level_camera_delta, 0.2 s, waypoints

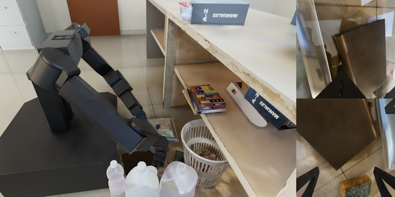R 67 893 706, -4 92 38, 26 -36 90, 96. L -10 913 835, 18 86 -47, -1 -48 -88, 0. Camera 573, 0 56 83, 100 0 0

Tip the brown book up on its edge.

R498518502499500501501 L498514498501500500500
